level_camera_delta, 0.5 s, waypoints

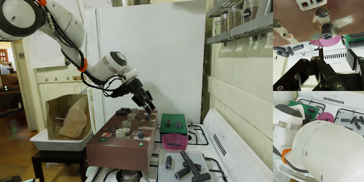R 60 247 763, 53 78 -34, 52 2 86, 45. Camera 420, -1 20 98, 100 4 0

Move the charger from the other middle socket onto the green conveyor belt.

R461497508493505483499
